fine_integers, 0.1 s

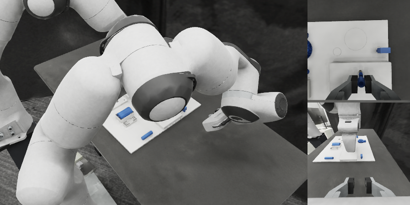R 561 -299 134, -1 71 -70, 100 2 0, 20. L 523 -80 58, 0 0 -100, 1 -100 0, 11. Camera -78 -716 922, 45 54 -71, 76 -64 0
56052,-29940,13358,-17377,-17675,-7303,2017,52316,-8019,5778,31405,235,66,1135

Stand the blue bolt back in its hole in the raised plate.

55903,-29951,13314,-17398,-17701,-7221,1992,52383,-7936,5171,31398,259,81,0
